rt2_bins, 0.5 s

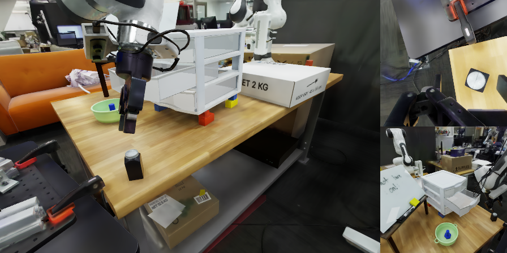R 284 -142 128, -49 -16 -85, 34 87 -36, 71. Camera 89 -474 315, 69 55 -46, 60 -80 -5

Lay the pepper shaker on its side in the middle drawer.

0 148 113 111 181 153 90 37
